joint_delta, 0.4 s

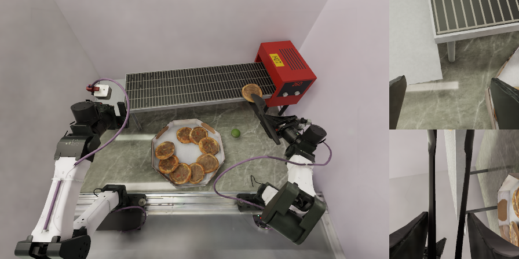R joints -36 59 28 13 -59 79, 299 -317 239, 90 40 -16, -17 -1 -98, 38. L joints -2 49 57 -34 1 0, 286 296 288, 90 -3 -43, -3 -100 0, 81. Camera -121 -3 856, 51 -1 -86, -1 -100 1

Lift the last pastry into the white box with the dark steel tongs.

R500499510489496498486 L500500500500500500499
